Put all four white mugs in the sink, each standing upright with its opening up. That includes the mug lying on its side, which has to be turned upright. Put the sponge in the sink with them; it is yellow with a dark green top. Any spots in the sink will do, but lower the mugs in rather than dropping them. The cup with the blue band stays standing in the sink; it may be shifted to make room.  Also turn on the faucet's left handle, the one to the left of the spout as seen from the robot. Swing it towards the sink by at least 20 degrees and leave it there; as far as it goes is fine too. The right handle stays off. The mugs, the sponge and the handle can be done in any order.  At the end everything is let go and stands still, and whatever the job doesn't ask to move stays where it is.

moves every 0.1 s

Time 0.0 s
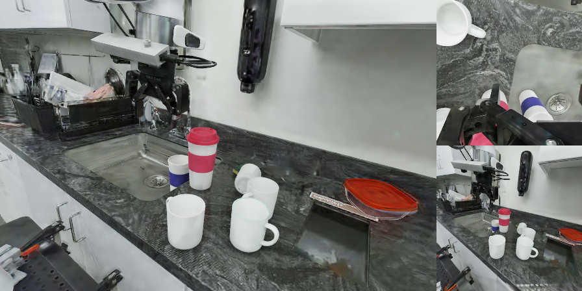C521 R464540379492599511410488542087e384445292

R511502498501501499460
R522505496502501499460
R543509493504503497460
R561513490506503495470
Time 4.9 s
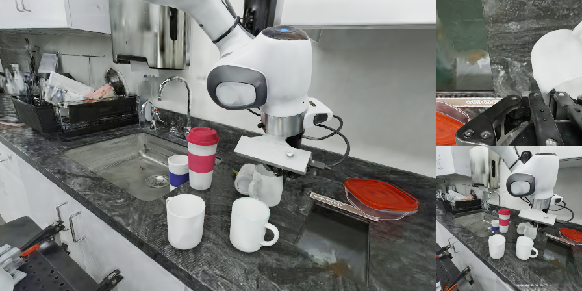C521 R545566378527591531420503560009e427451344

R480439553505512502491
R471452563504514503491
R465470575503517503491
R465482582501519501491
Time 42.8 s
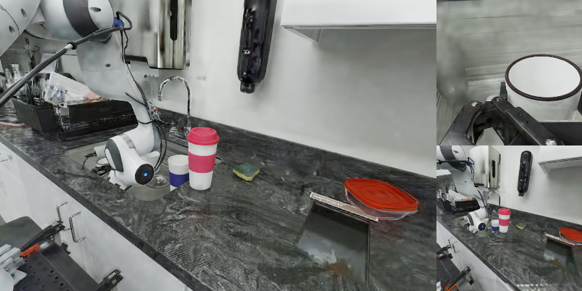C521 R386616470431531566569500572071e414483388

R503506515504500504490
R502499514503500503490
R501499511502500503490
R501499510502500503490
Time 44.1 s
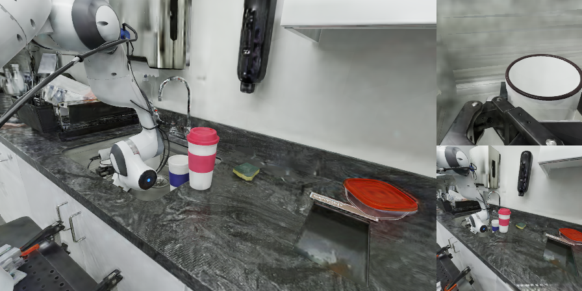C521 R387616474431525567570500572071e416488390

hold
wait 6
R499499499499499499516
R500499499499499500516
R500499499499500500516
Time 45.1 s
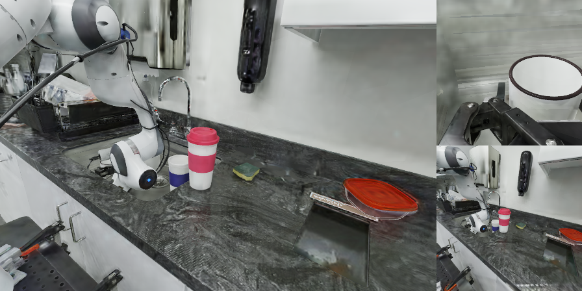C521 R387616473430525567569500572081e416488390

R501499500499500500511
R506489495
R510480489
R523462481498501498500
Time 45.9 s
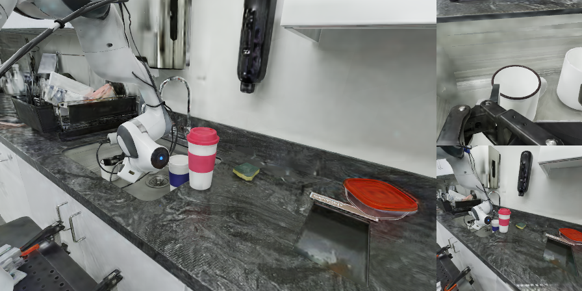C521 R404601469435538566571500570087e416471379

R574435481480513479500
R573441481480513481500
R572448481481512483500
R573456482483511486500
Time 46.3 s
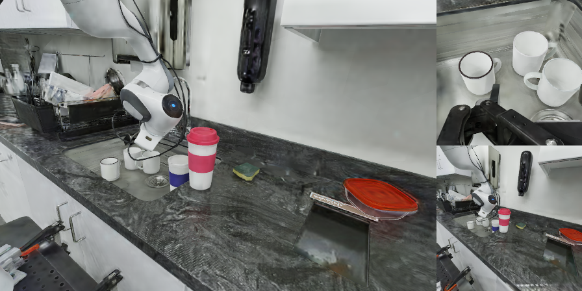C521 R428583466453563562579498561087e412455363

R575461483484510487500
R577465485486509489500
R579466489487509489500
R580468492489508491500
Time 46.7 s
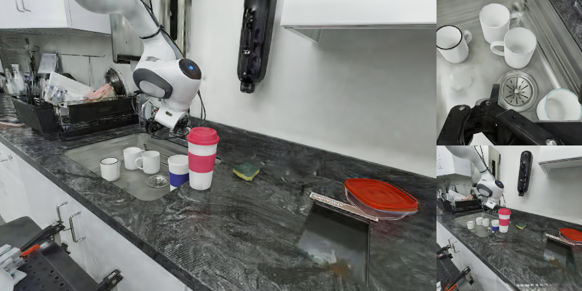C521 R453571461467577555584496555087e412450355

R581471493490507492500
R584478491493506494500
R586484489496505496500
R588494486499503499500
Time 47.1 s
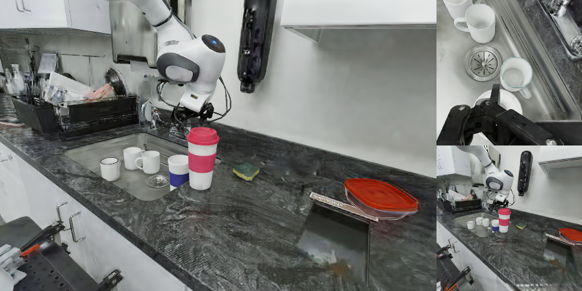C521 R478561457479582553587491548087e415451354

R589502485502501500500
R589513481504499502500
R588520479506497502500
R582526470504495502500
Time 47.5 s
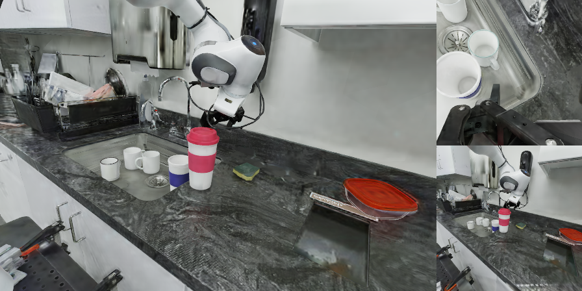C521 R505562448481581555589491545087e425456357

R577529463501493502500
R565528458496492501500
R557526456492491501500
R545524460488490500500
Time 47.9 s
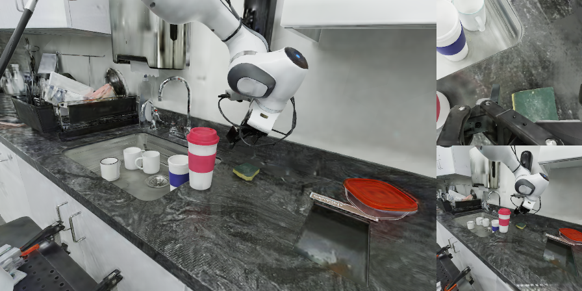C521 R525568432479584550587494548087e437464359

R538522465486490499500
R526525477486491498500
R517528487487493499500
R508523496491495500500
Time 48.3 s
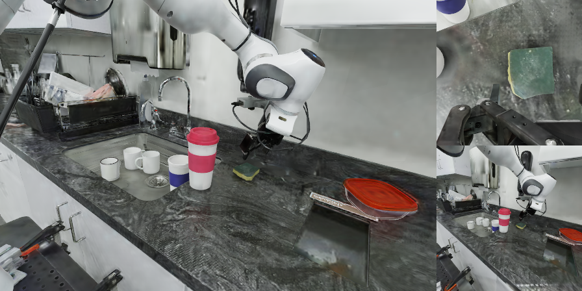C521 R533574423479590537584497554087e442469361

R503517501494496501500
R500510502497497502500
R499505502498498502500
R498503501498498502500
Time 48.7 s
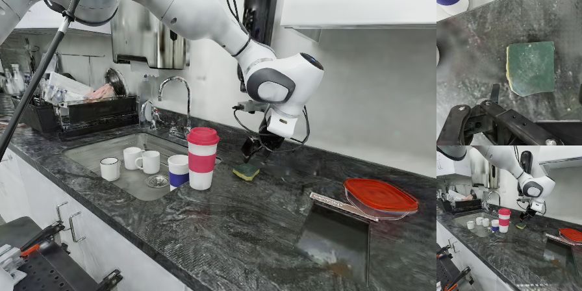C521 R534576424479592535583498555087e443471363

R498503500498498503500
R498504500
R499505501
R500504501
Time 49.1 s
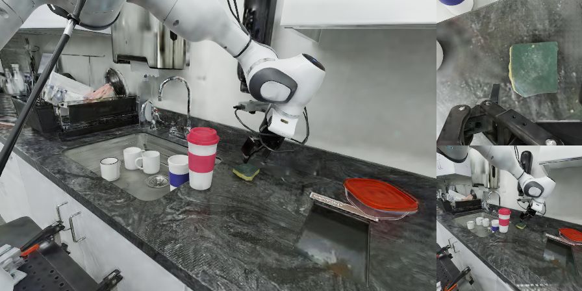C521 R533577423477592533582501557087e443473364

R500502501
hold
R500498500
R500497500
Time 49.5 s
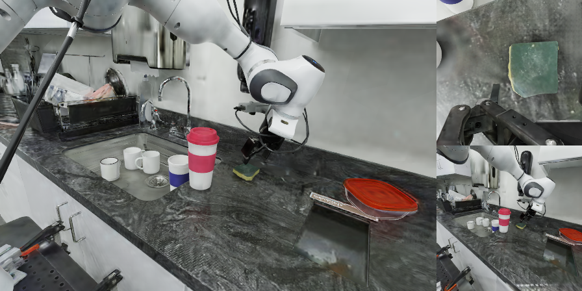C521 R534578424476592532582501557087e444474364

R499498500
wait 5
R496510505
R494521509
R490535514
R489547518
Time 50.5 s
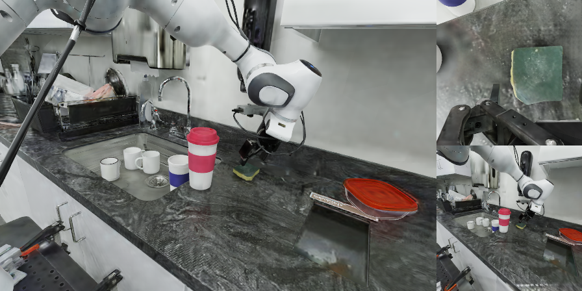C521 R531581426475591532582503557087e444475365

R493547516
R496542514501501497500
R500527509502501497500
R503515505502501497500
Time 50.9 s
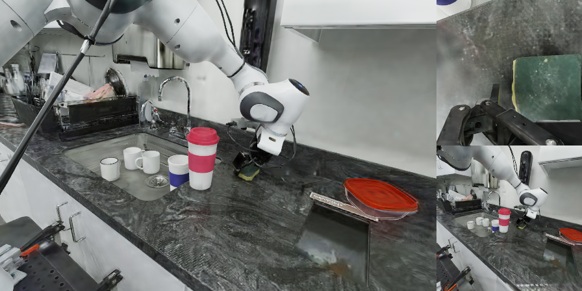C521 R528592429474591531582504557087e445479368

R504506503503500497460
R505503502503500497460
R505503502503500497460
R505503502502500497460
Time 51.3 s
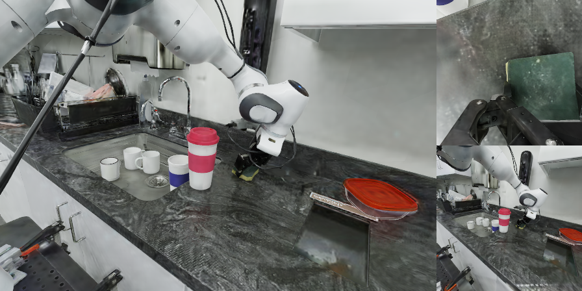C521 R529593430475591532583503556061e445480369

R503504501502499498460
R501504500502499498460
R501493499501499499460
R501482498501500500460
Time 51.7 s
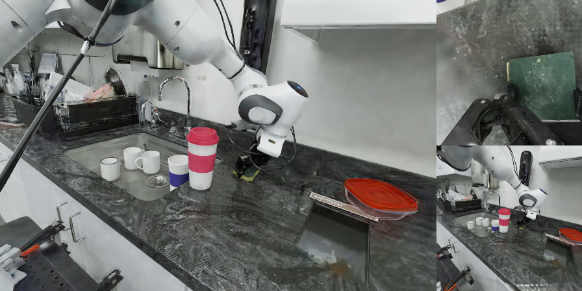C521 R530593430477591533582500557059e445479369

R497468499501497499490
R492456499502494499490
R472453504503484498490
R450456509503474498490
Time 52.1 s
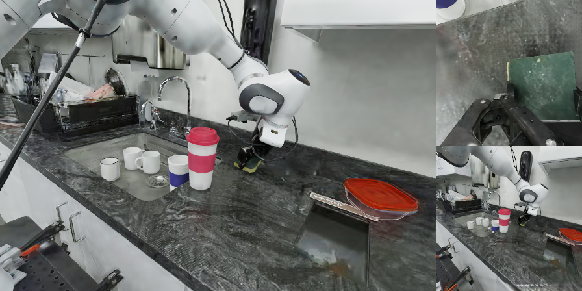C521 R529584433478591535578495563059e443475367

R431459523501467498490
R421461535499463497490
R416466538497468498490
R415472536495474499490
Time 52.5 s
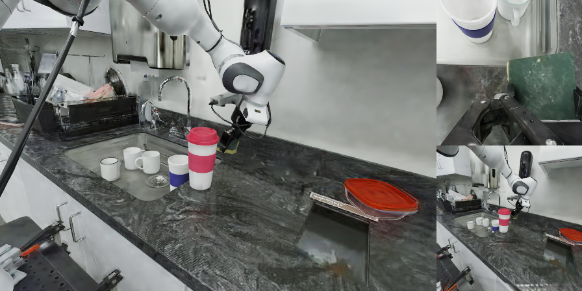C521 R508574446471591529553491584059e434468367

R411485525493483502490
R408495514492489504490
R407505505492495504490
R408510501492499504490
